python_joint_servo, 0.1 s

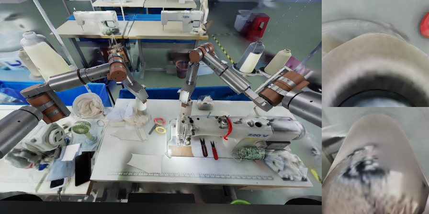R joints -25 83 48 -53 44 105 -22, 660 -137 149, -1 0 -100, 89 -45 -1, 56. L joints 15 76 -17 -79 -65 83 -29, 661 123 172, 19 -20 -96, -71 -70 0, 53. Torso joints 547. Base. Head 0 50. Camera 156 4 716, 63 1 -78, 1 -100 0
right.servo_j([-0.429, 1.452, 0.831, -0.929, 0.769, 1.829, -0.382])
right.gripper.move(0.056)
left.servo_j([0.270, 1.333, -0.292, -1.377, -1.142, 1.454, -0.500])
left.gripper.move(0.053)
torso.move(0.547)
base.move(0.000, 0.000, 0.000)
head.move(0.000, 0.873)

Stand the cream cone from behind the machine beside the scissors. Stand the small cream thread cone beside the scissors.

right.servo_j([-0.421, 1.467, 0.829, -0.904, 0.763, 1.820, -0.399])
right.gripper.move(0.015)
left.servo_j([0.268, 1.358, -0.286, -1.337, -1.146, 1.435, -0.469])
left.gripper.move(0.012)
head.move(0.000, 0.872)
